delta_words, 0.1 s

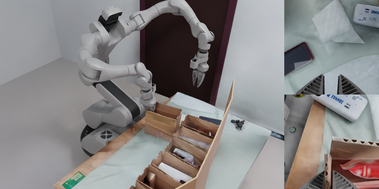R 55 1024 1272, 12 97 23, 90 -1 -43, 6. L 380 895 1432, -6 100 -6, -65 1 76, 21. Base. Camera 1144, 0 57 82, 100 0 0

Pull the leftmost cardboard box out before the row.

R right 1 tipaway 0 open 25 L right 0 tipaway 0 open 1 B500500500
